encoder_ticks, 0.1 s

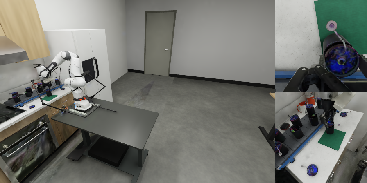R joints 104 -24 -99 -132 -32 132 26, 514 37 274, 1 0 -100, -1 100 0, 60. Camera -1264 1089 1081, 33 -83 -45, -93 -37 0
3234,1779,918,547,1680,3552,2347,60

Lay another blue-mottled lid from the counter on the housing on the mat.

3230,1787,923,545,1689,3550,2344,21
